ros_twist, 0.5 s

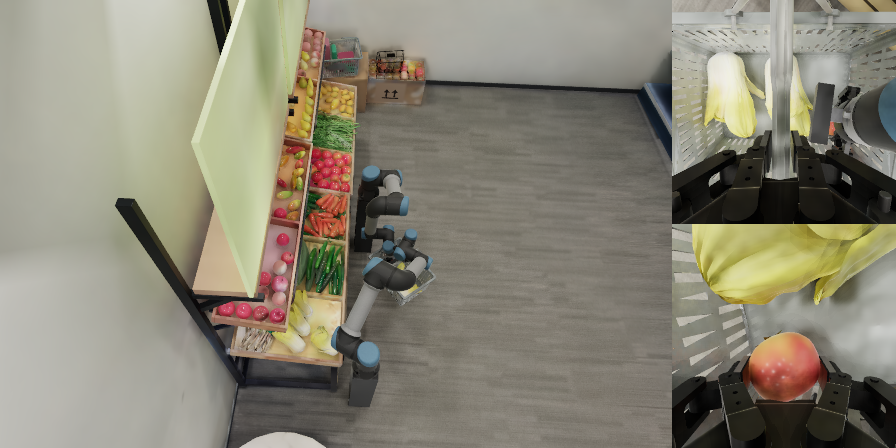R -203 -241 28, -25 -22 -94, 83 45 -32, 57. L -238 -105 276, 0 0 -100, 61 -79 0, 17. Camera 146 1296 2679, 2 -56 -83, -100 -5 1

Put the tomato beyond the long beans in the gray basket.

right_twist: {linear: {x: 0.000, y: -0.001, z: -0.001}, angular: {x: 0.00, y: 0.00, z: 0.00}}
right_gripper: {position: 0.075}
left_twist: {linear: {x: 0.000, y: 0.000, z: 0.000}, angular: {x: 0.00, y: 0.00, z: 0.00}}
left_gripper: {position: 0.000}
